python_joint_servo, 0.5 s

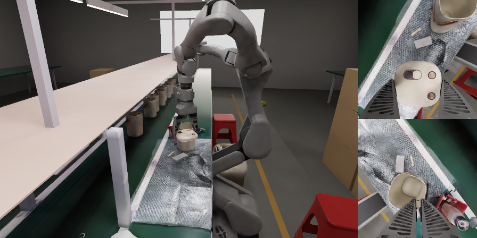R joints 39 -47 -107 -126 156 -62 -55, 336 -81 207, 4 8 -100, 80 -60 -1, 11. L joints -83 47 153 -139 -121 58 7, 294 214 215, 0 0 -100, -85 -53 0, 114. Camera 189 1217 665, 13 -93 -34, -99 -14 0
right.servo_j([0.679, -0.816, -1.875, -2.201, 2.714, -1.088, -0.963])
right.gripper.move(0.011)
left.servo_j([-1.456, 0.822, 2.675, -2.419, -2.104, 1.014, 0.118])
left.gripper.move(0.114)

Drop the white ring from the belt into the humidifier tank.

right.servo_j([0.795, -0.623, -1.994, -2.158, 2.762, -0.990, -0.901])
right.gripper.move(0.008)
left.gripper.move(0.109)
